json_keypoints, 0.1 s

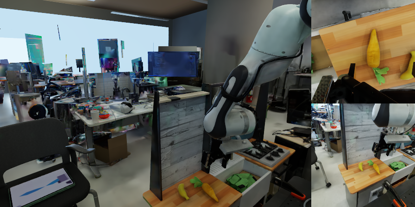R 545 3 151, 4 0 -100, 19 98 1, 85. Camera 115 603 636, 81 -53 -25, -54 -84 0
{"arm": {"points": [540.3, 3.2, 271.4, 534.9, -48.6, 151.2, 554.4, 54.6, 151.7]}}

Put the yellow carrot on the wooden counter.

{"arm": {"points": [537.9, 0.3, 271.8, 530.1, -52.4, 152.2, 548.6, 50.9, 151.5]}}
